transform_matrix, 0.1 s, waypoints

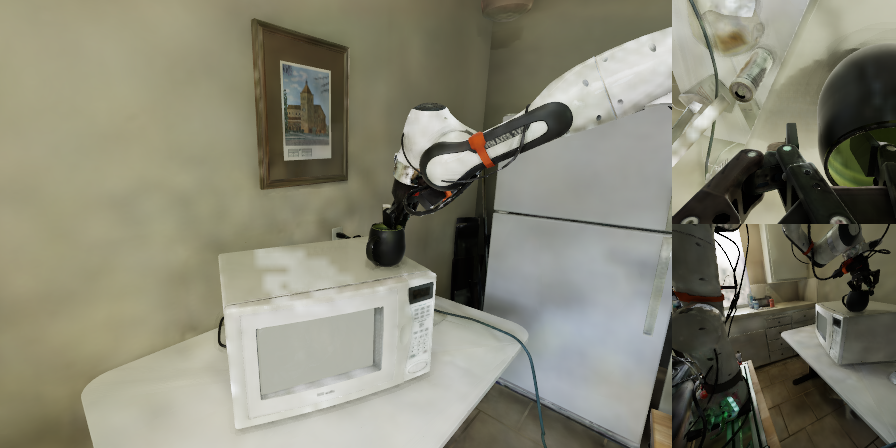R 703 -41 400, 35 -24 -90, 8 97 -23, 44. Camera 221 721 624, 67 -71 -23, -73 -68 -1
matrix: -0.932 0.081 0.352 0.703 -0.008 0.970 -0.245 -0.041 -0.362 -0.231 -0.903 0.400; gripper: 0.044

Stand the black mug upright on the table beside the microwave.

matrix: -0.933 0.079 0.352 0.703 -0.008 0.971 -0.239 -0.041 -0.360 -0.226 -0.905 0.400; gripper: 0.004
